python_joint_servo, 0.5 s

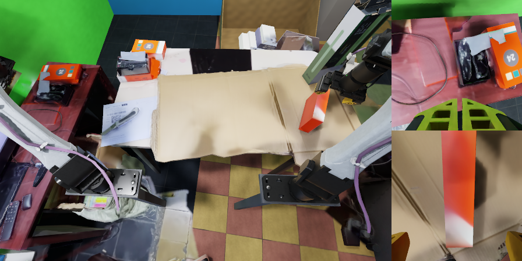R joints -30 111 66 -34 -2 -7, 329 -462 190, 18 -7 -98, -39 -92 0, 79. L joints 50 128 94 -24 -4 -30, 342 707 227, 29 46 -84, 95 -21 22, 0. Camera -83 -3 744, 42 4 -91, 4 -100 -2
right.servo_j([-0.519, 1.936, 1.155, -0.598, -0.028, -0.116])
right.gripper.move(0.079)
left.servo_j([0.876, 2.234, 1.646, -0.414, -0.066, -0.520])
left.gripper.move(0.000)

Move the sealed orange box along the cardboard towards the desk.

right.servo_j([-0.520, 2.116, 1.145, -0.417, -0.028, -0.117])
right.gripper.move(0.073)
left.servo_j([0.777, 2.196, 1.571, -0.392, -0.109, -0.482])
